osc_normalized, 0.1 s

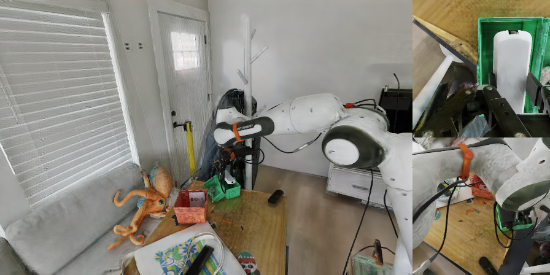R 651 -194 91, 0 0 -100, 67 75 0, 39. Camera 281 572 635, 49 -79 -37, -86 -51 -6

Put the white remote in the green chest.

[0.000, 0.000, -0.013, 0.000, 0.000, 0.000, 1.00]
